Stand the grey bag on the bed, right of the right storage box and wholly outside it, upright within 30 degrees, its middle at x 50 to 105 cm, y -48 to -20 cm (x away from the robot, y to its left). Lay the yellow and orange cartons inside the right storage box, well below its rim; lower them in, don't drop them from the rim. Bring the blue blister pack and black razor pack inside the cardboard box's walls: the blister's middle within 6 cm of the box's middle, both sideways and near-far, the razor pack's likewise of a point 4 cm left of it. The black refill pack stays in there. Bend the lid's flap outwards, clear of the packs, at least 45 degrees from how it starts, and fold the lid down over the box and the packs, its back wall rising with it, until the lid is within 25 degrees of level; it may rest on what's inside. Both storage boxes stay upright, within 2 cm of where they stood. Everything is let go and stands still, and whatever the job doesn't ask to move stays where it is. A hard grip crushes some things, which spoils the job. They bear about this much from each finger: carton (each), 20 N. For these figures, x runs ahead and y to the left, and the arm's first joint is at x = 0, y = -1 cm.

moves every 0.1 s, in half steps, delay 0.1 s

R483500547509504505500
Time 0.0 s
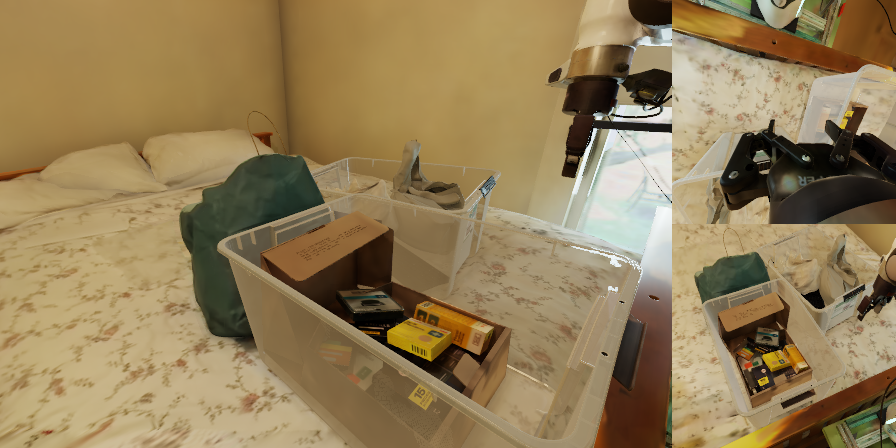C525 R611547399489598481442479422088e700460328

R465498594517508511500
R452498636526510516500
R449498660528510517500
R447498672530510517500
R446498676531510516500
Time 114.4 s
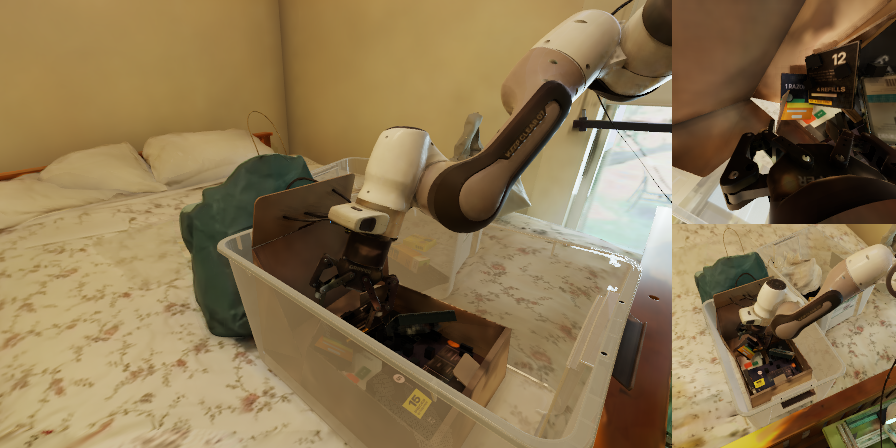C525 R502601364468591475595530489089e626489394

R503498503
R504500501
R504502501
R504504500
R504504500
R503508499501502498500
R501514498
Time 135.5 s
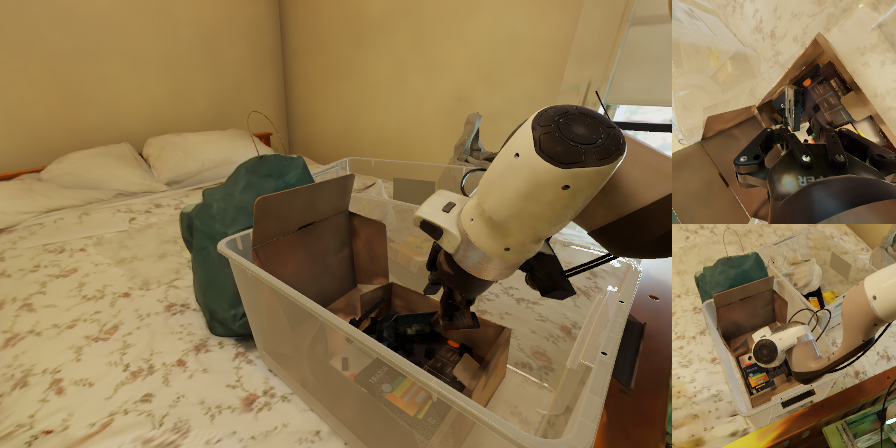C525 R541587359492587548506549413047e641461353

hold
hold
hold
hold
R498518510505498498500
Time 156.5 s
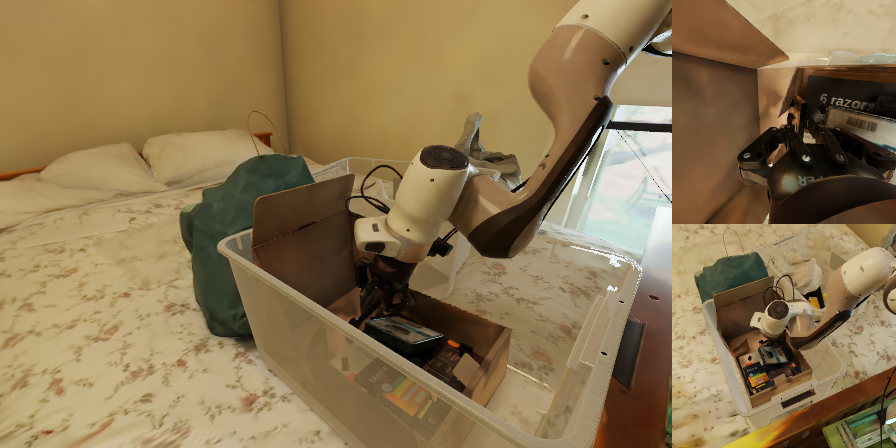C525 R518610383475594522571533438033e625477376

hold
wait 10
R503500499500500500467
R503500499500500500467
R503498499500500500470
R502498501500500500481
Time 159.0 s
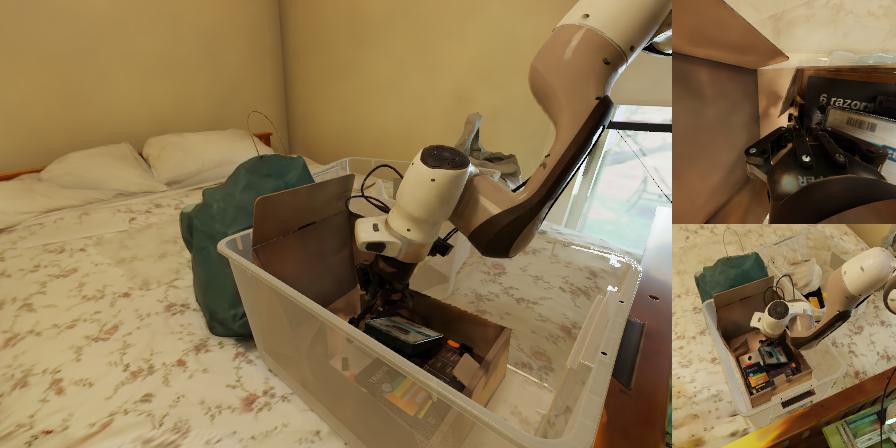C525 R518608384475594522571534438010e626476375

R517404483
R518390481498502495490
R515380482496504492490
R504392465497504490490
R491408450497502490490
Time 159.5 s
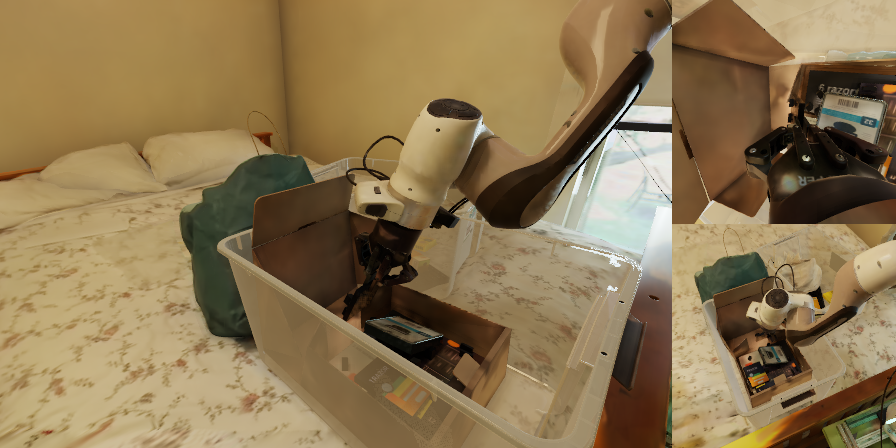C525 R516588380474594521569534436010e633469370

R476442433499500491490
R461468422496500492490
R454488421496500492490
R449502417496502494491
R444510415494502493490
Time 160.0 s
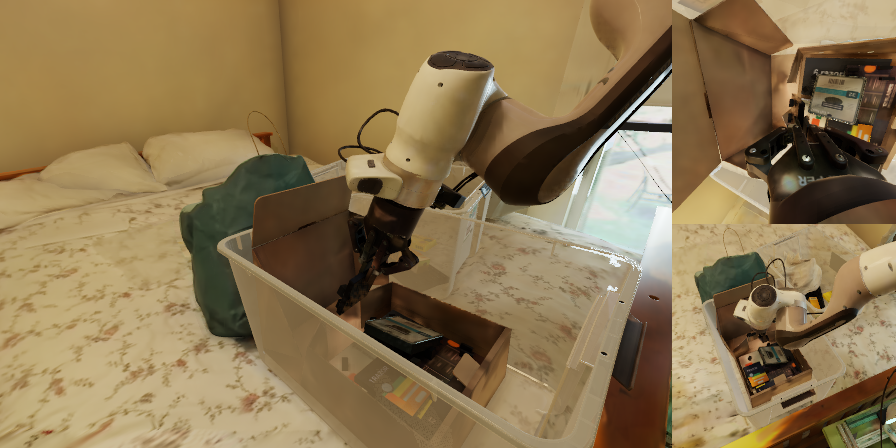C525 R512579366475594523570534437010e634467364

R446516427494502493490
R462536441498502495490
R478552456
R490558469501502498491
R497556480
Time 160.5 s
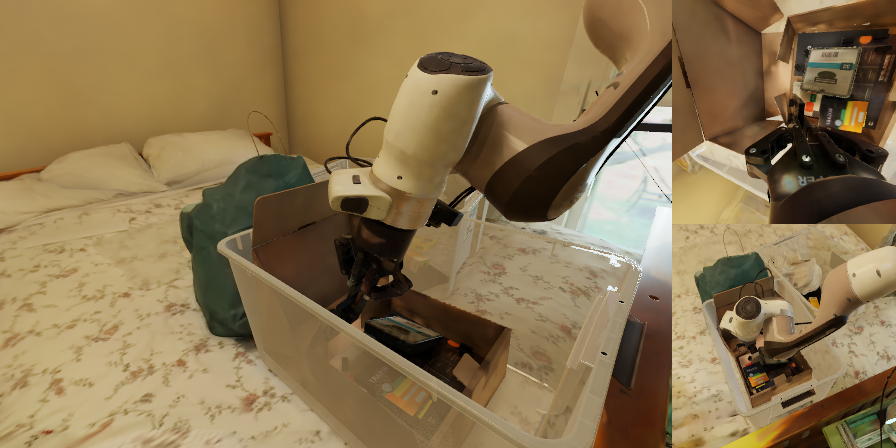C525 R508583354476595522570532437010e629470362

R497550484
R499542487501502503491
R500538489
R500534489
R500530489
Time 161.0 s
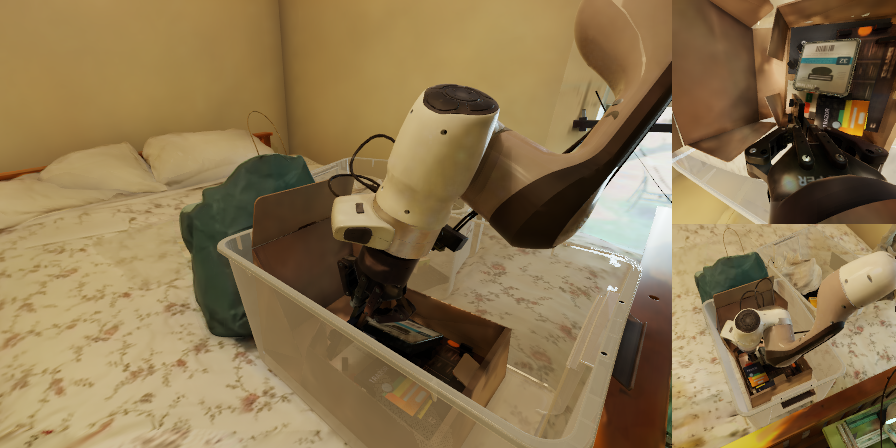C525 R509588351476594523569534436010e626471362

R499528491
R499530491
R499528491
R496524494
R495520496
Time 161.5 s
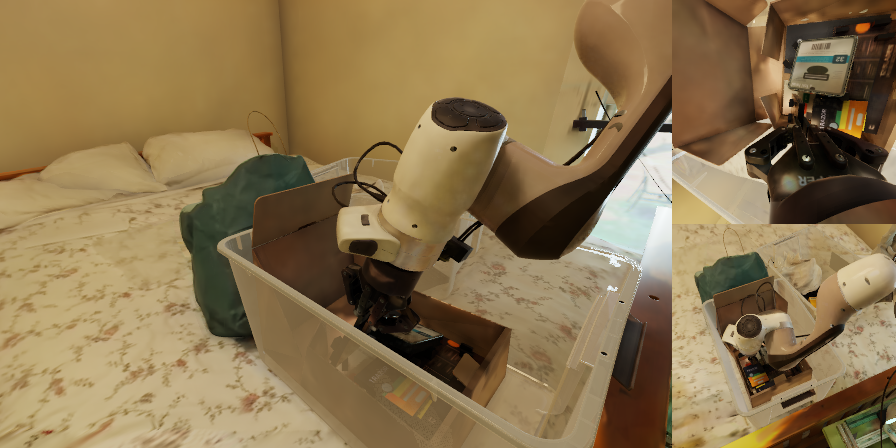C525 R511591350476594523569534436010e626472362

R492516497
R492514497
R492514497
R492514497
R492514497
R494510500
R494504500
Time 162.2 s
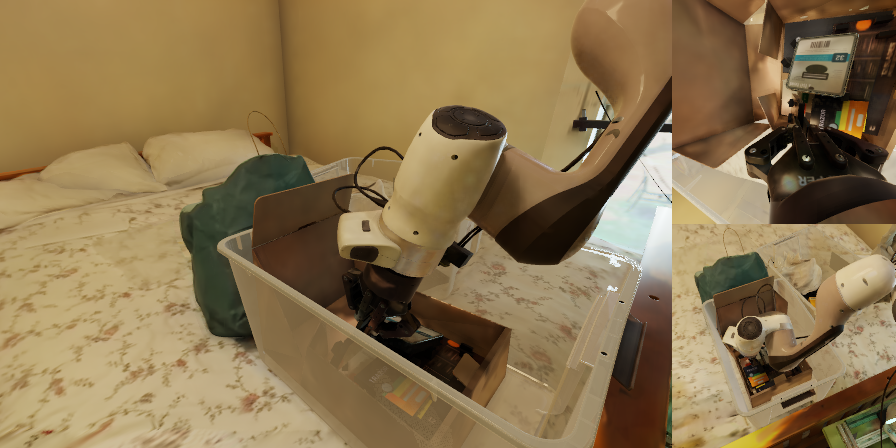C525 R511593350475594523569534436010e625472362

R492498499
R492496499
R494496500
hold
hold
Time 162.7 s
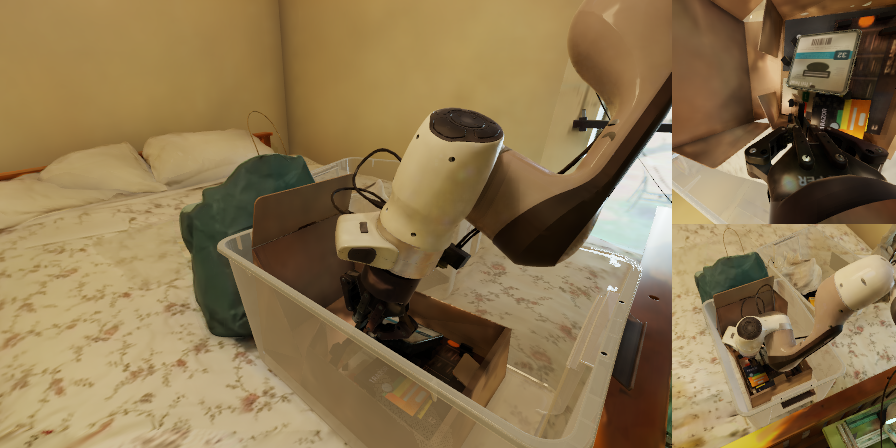C525 R510593349475594522569534436010e624473362

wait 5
R500516504498498495490
R497532508495498492490
R497546509492498488490
R496554511488498487490
R497548508490498488490
R499538504493498491490
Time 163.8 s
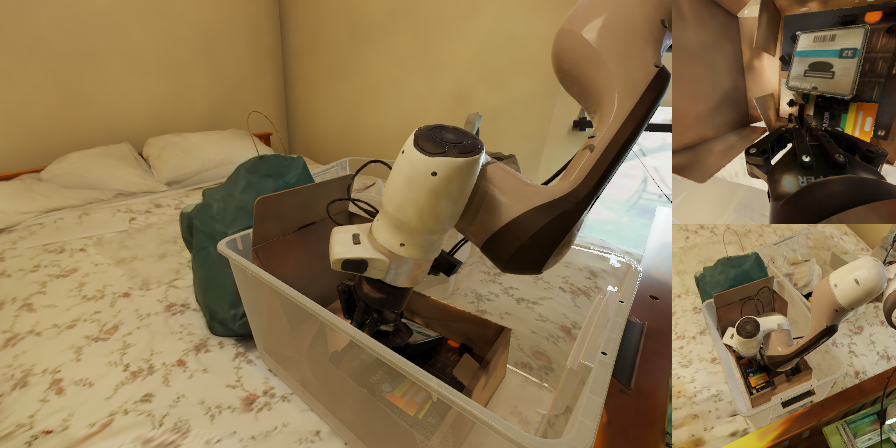C525 R509599351478595520570530436010e621476364

R502528501494498493490
R504528500494498493490
R504528500494498493514
R506528500494498493512
R506528500494498493512
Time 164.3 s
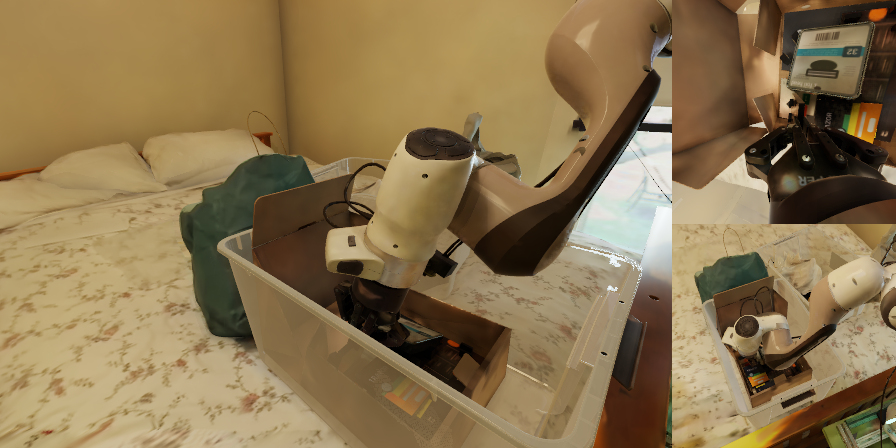C525 R509601351479596520571529436020e620478365

R504522500494498493500
R501508498495500496500
R499494497
R501488498
R503488497
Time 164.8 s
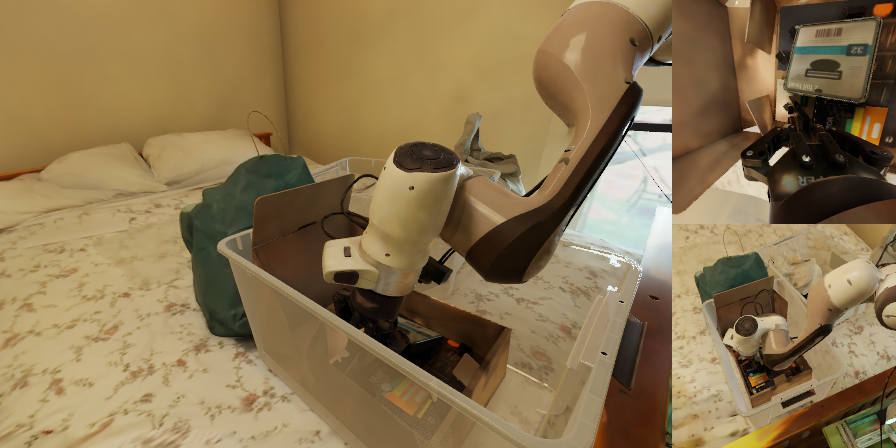C525 R509604351481597517572526435022e618480366

R505492498
R507492498
R507494498
R511488498
R513482499
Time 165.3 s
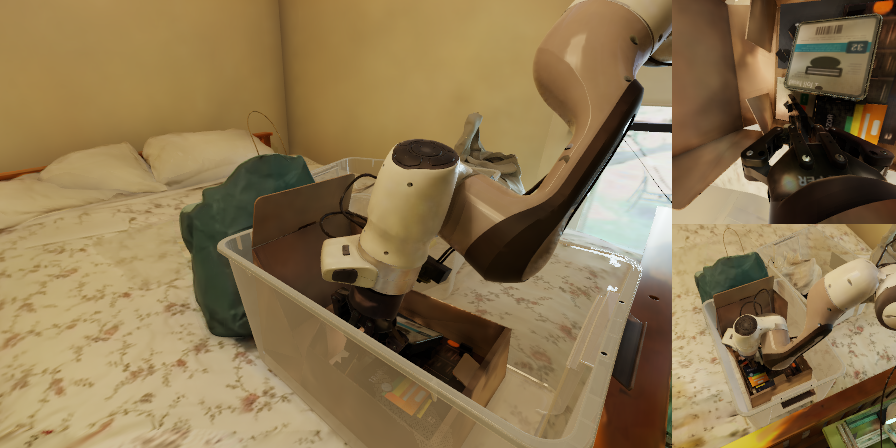C525 R508604350481597517572525435022e618479366

R517476494
R523474489
R527464491
R530456494
R526434503
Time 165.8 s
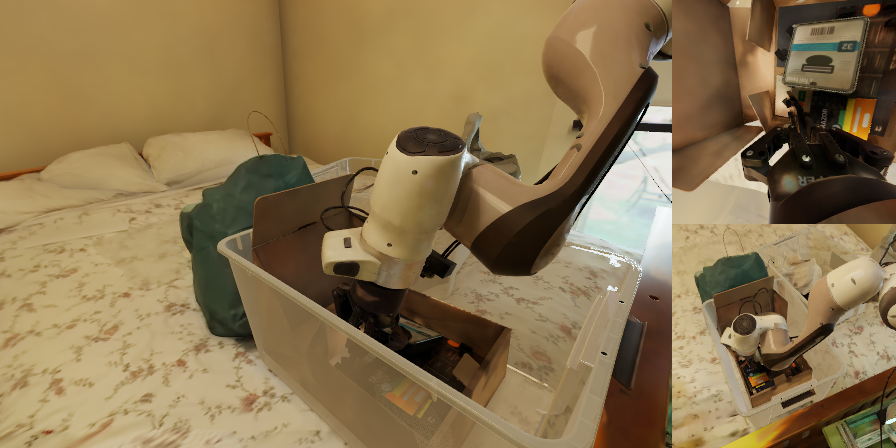C525 R509599348481597516572525435022e621477365

R523416513
R520434514
R519458513
R521486508
R518502504
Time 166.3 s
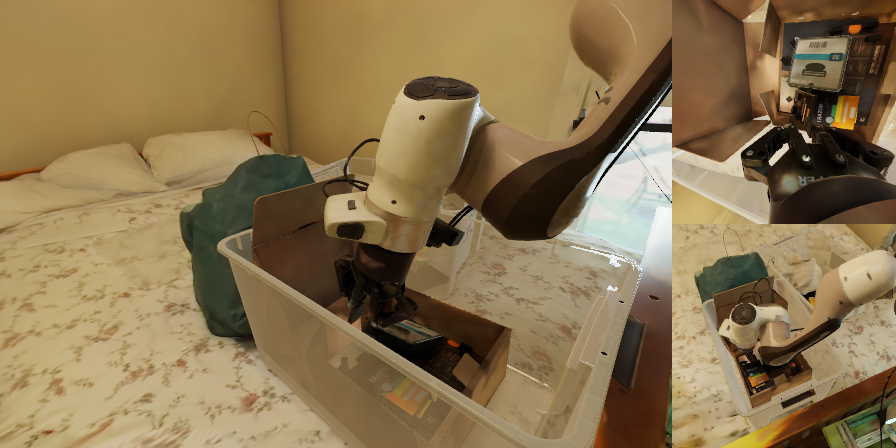C525 R510587349481597517572526435022e626472363

R516508504
R513506505
R509502503
R506498502
R502496501
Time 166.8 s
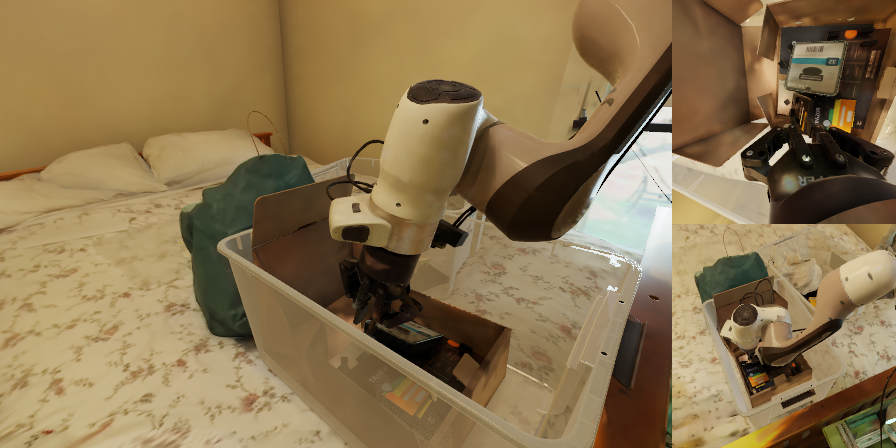C525 R512589350482597517572525435022e626471363

R499496497
hold
hold
hold
hold
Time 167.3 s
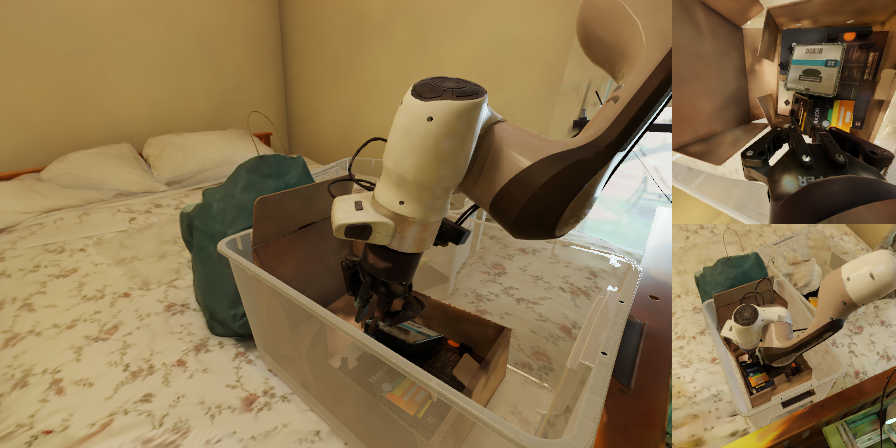C525 R512588350482597518572525435022e627471363

hold
hold
hold
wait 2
R495466513496516505500
R494430523493532508500
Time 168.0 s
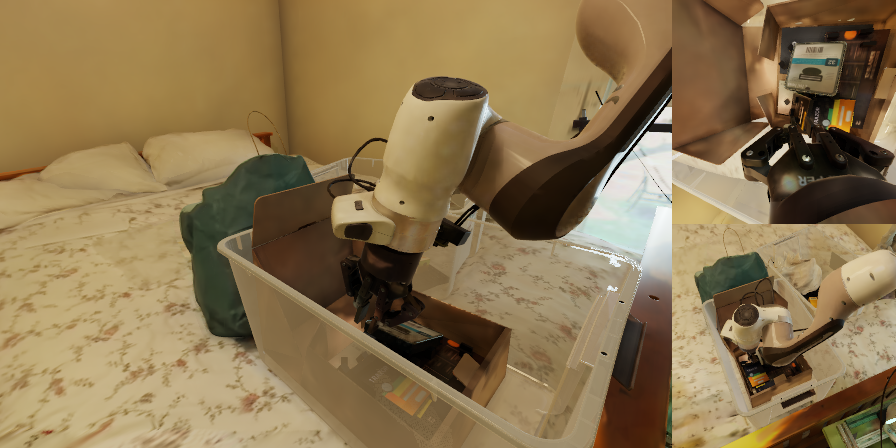C525 R512588349481597517571525434022e628470363

R491398541492546510500
R489380552493552512500
R495384566494554511500
R501394579493556508500
R504410593492558505500
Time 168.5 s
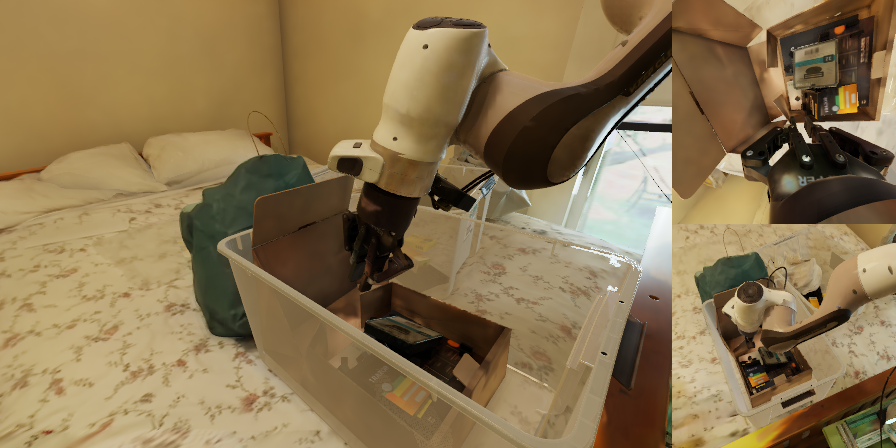C525 R509570359477596516546525415022e635466361

R503418601492558505500
R502424605492558505500
R501426603491556507500
R501426603489556507500
R501424601489556507500
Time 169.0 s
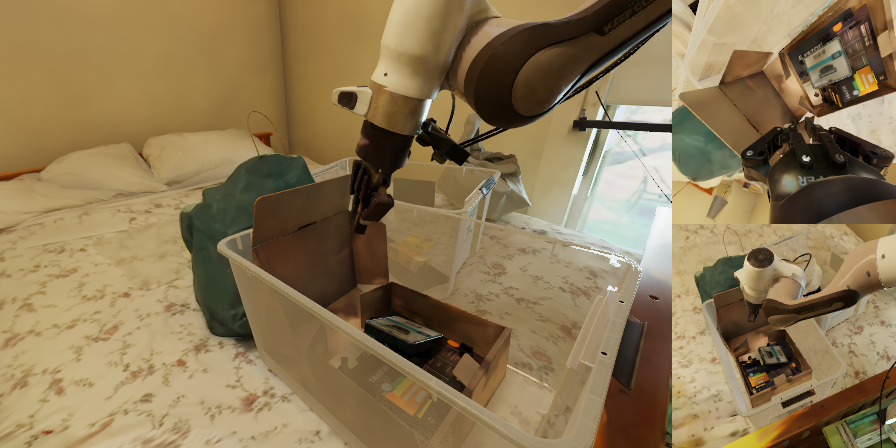C525 R509555379476595517512521403022e640463362

R499424600490558505500
R497426599488558504500
R488436591488554504500
R479446586488552504500
R478464564490540503500
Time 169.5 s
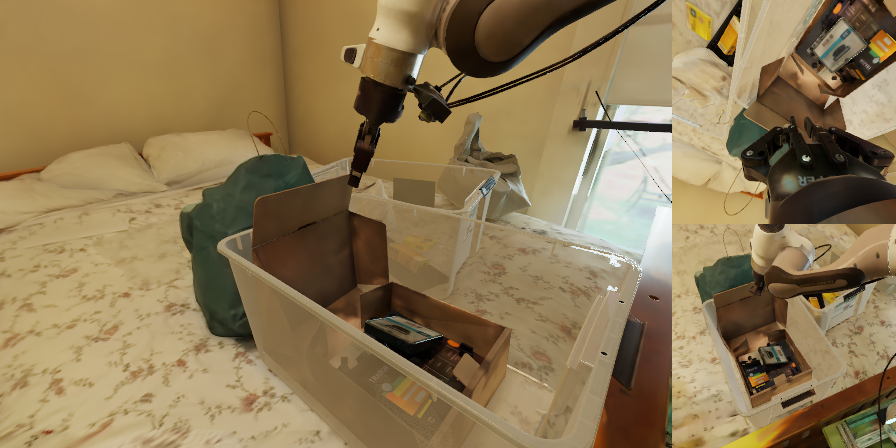C525 R508542398475595520478514404022e641463364

R461480560489540502492
R447490562486542503492
R446498553489536502494
R434502557489538502492
R425506558489540500492
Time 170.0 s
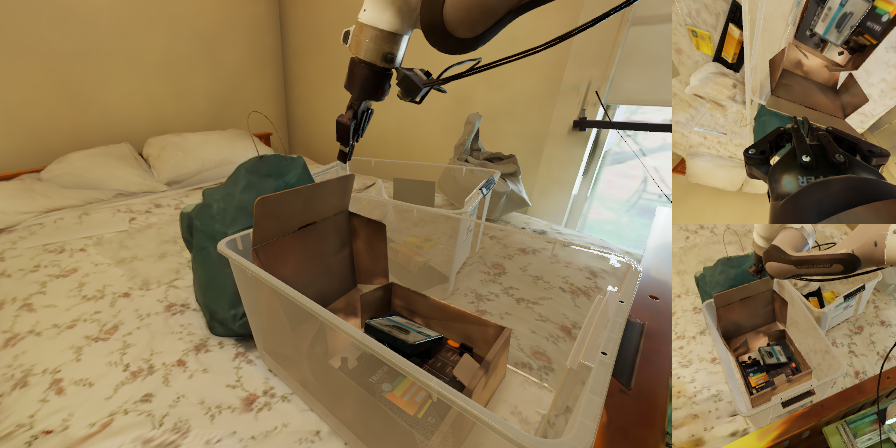C525 R503537409474594520456507411014e636466368

R426508551492536499493
R422520554492538499495
R423532559494540500495
R439558550496530499500
R454580538500520496500
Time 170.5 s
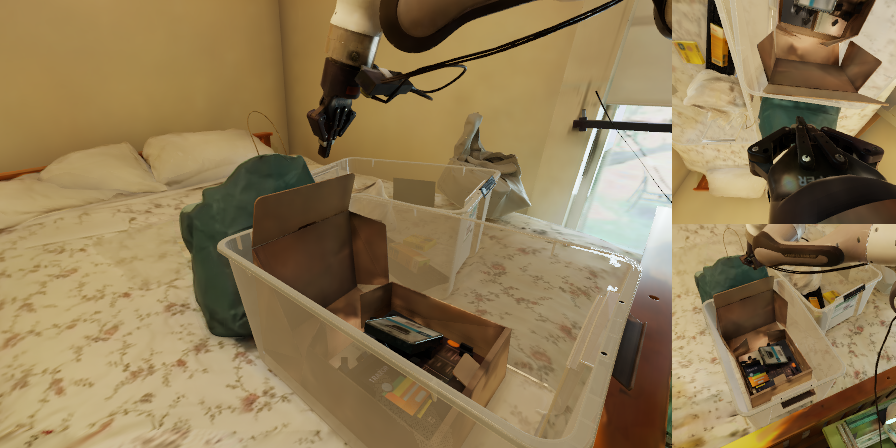C525 R492538417474595518437498422001e627474373

R478590520502510494500
R494586504504506495500
R520560482506504496500
R548540462508504496500
R571526447507504494500
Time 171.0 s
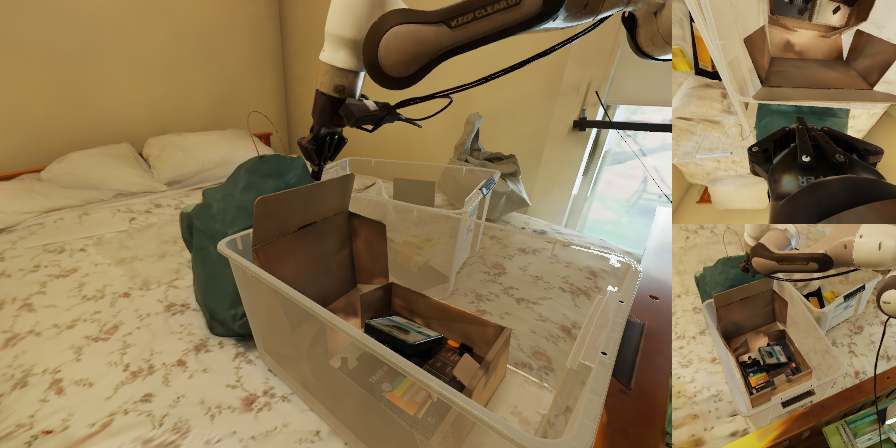C525 R490551417475595516435496424001e624478374

R589518439505504491500
R598522436501504485500
R601530435494504481500
R598542432489504479500
R596548431486502475500
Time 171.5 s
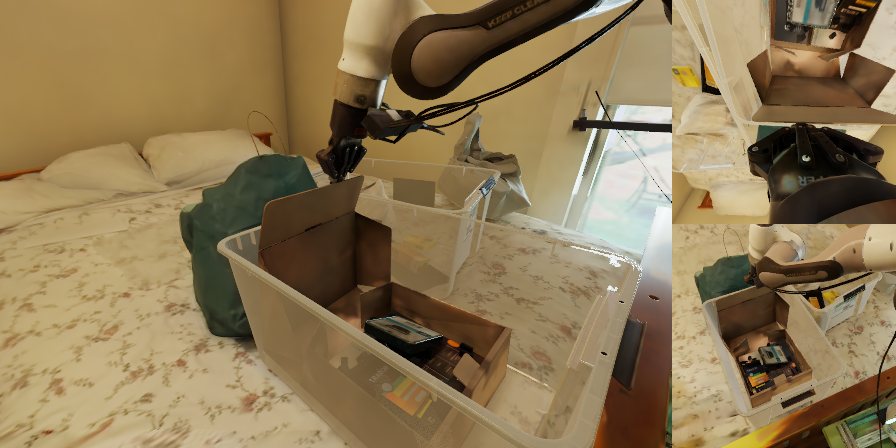C525 R502555406480597515435498424001e630471370

R598552432483502472500
R598552432481502472500
R595550433481500472500
R593548434481498472500
R593548434486498475500
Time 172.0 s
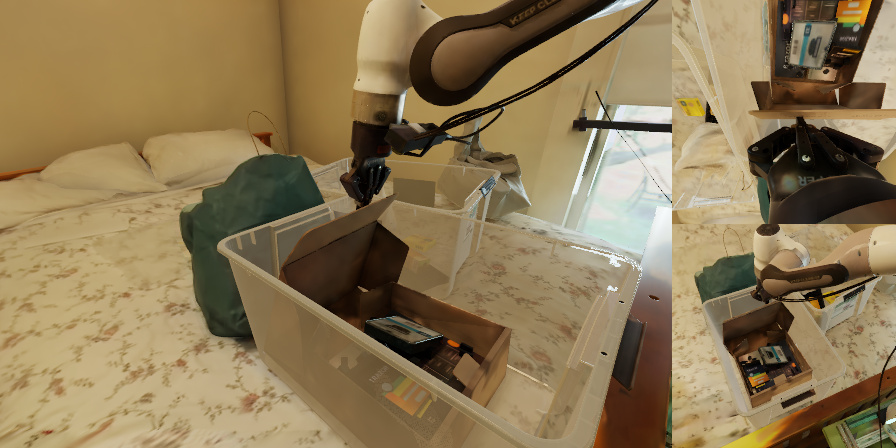C525 R515564395493600504433498426001e635467367

R590546435492498482500
R590546435496498488500
R590546435498498493500
R587552438
R584560441
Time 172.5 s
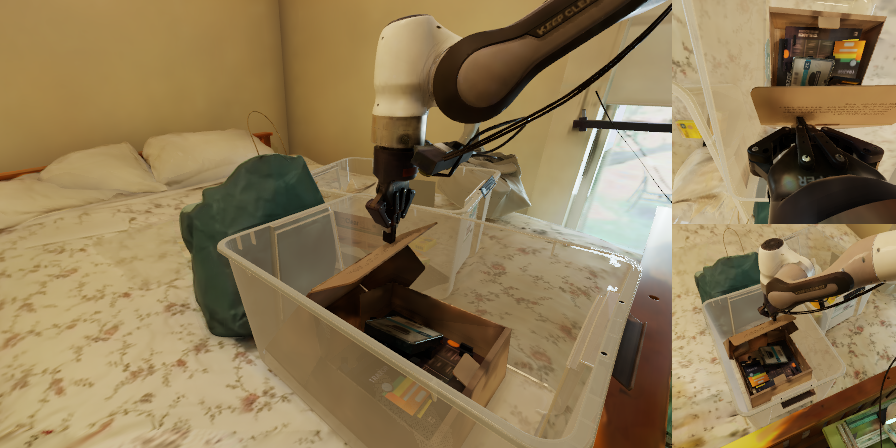C525 R528572384499600499434499425001e639464364

R578568446
R569568453
R552554464
R542548468
R531538473
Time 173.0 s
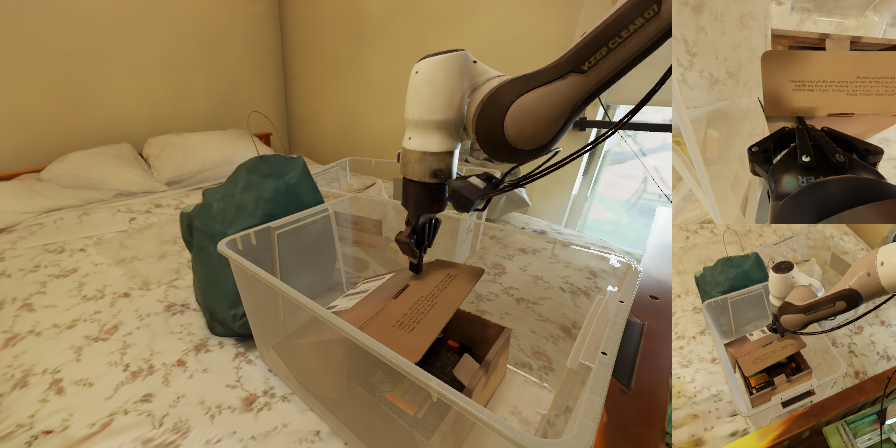C525 R538584377499600499434499425001e643461361

R527534474
R521524478
R518520479
R513516481
R513516481
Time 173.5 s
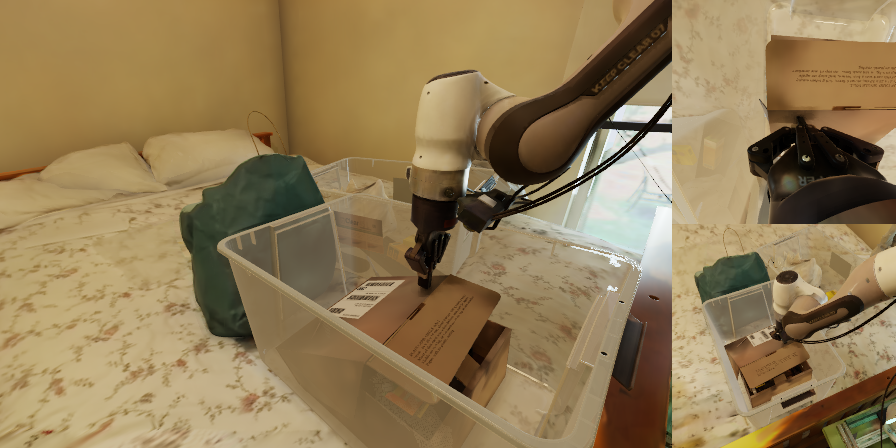C525 R541589375499600499434499425001e643461361

R513516481
R511518483
R511518483
R508514484
R507510488
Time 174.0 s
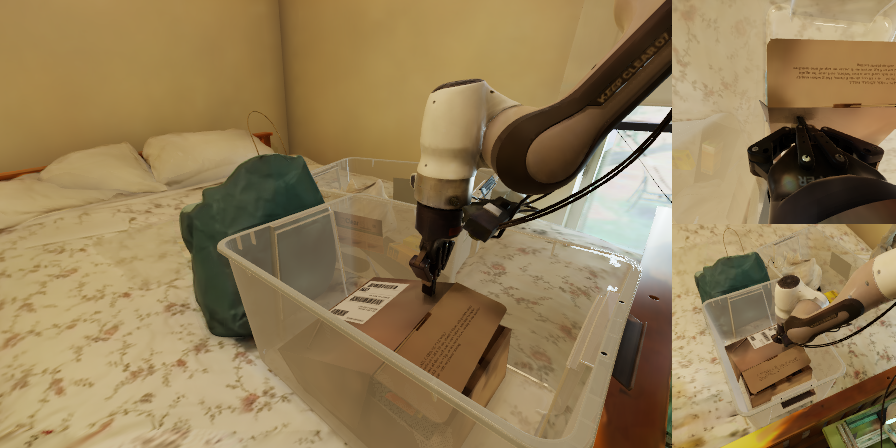C525 R543591373499600499434498425001e643461361

R503506491
R501504492
R501502492
R501502492
R501502492
R501502496
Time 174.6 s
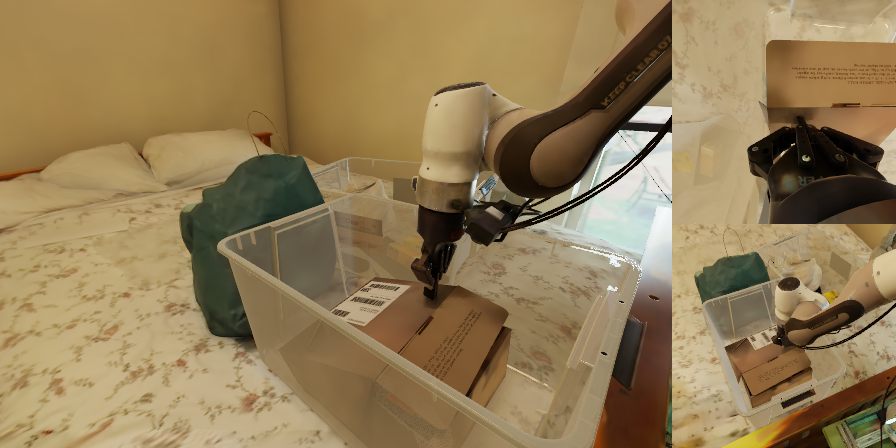C525 R543592372499600499433499425001e643461361

hold
hold
hold
hold
hold
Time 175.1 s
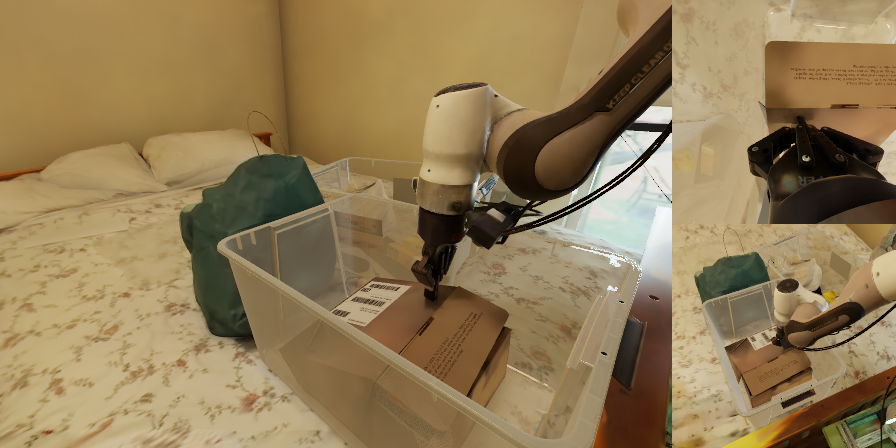C525 R543592371500600500434500425001e643461360

R497462503501500498522
R491422501501500498522
R487382500501500498540
R484354496500500500531
R483344487497500501540
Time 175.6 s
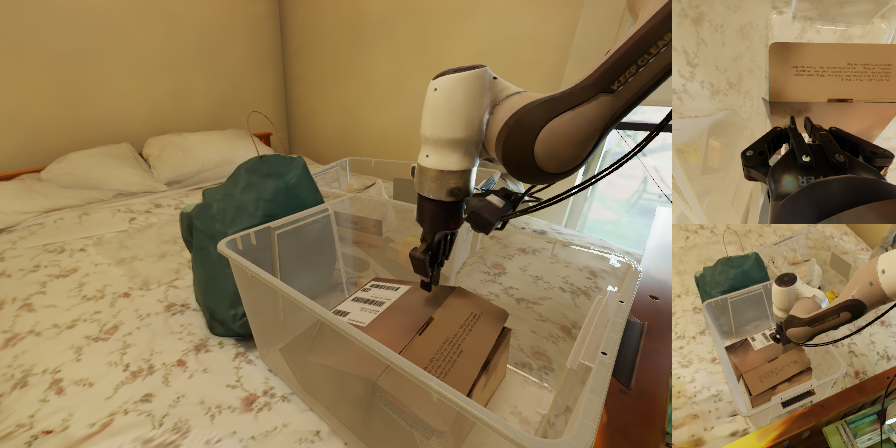C525 R542582373500600503433502426032e646459358

R485346484496498500535
R485352482494496500540
R485356482492496499539
R487400483490496498530
R489440483490496498521
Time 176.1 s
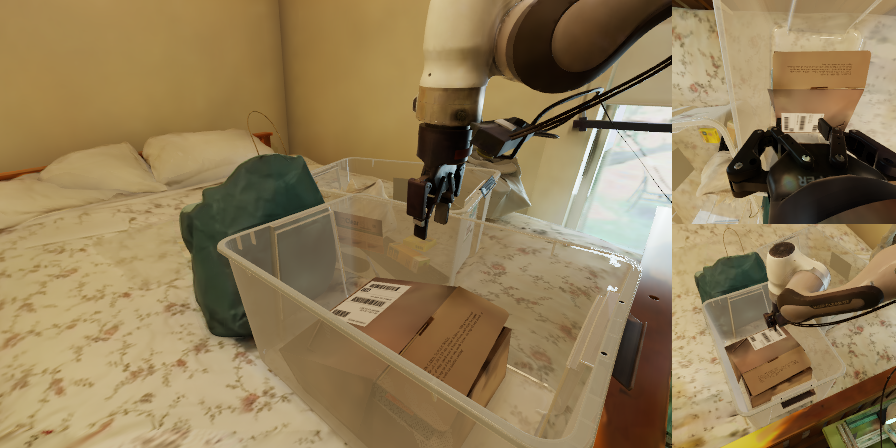C525 R540555373500600504432503426077e654456353

R494476483490496498512
R495494483490494498500
R495498483490494498500
R494496483489496500500
R492496486492496499500
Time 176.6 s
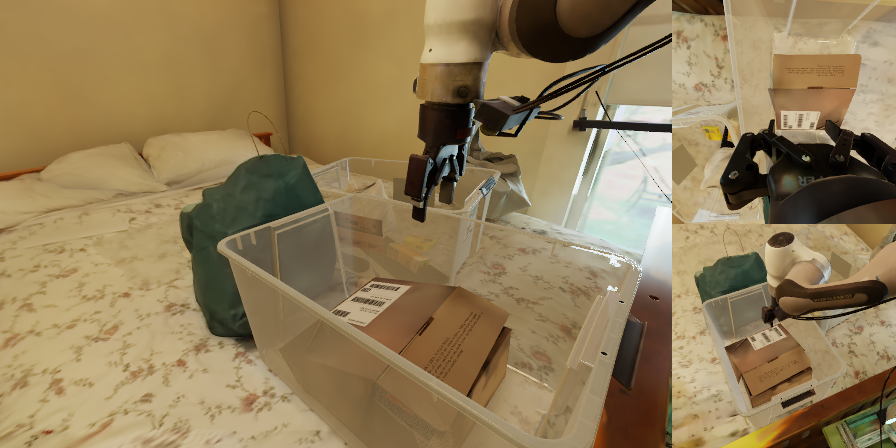C525 R540553372500600502433502426088e655456352

R492496493
R494498498
R494500500
R497502501
hold
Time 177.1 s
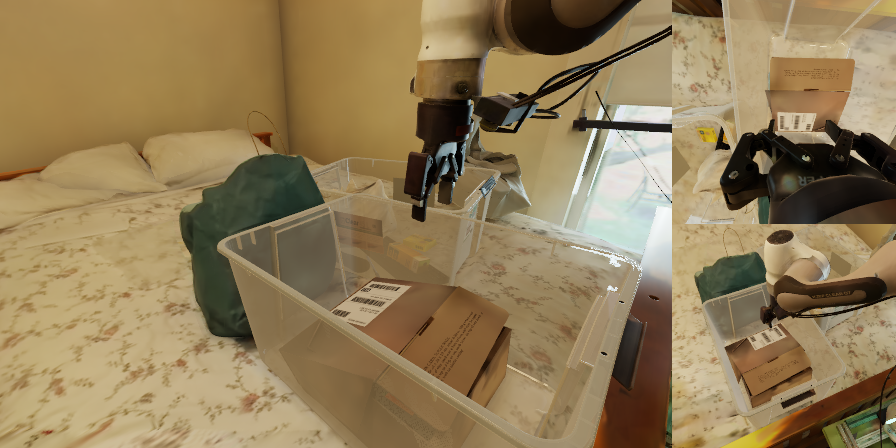C525 R539552371501600500434500425088e654456352

hold
hold
hold
hold
hold
